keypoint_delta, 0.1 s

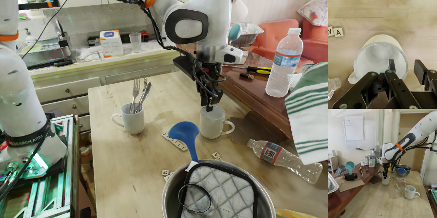R 132 390 573, 0 100 -3, -34 3 94, 36. Camera 496, -3 57 82, 100 5 0

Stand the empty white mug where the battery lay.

R502521501500502501497499510
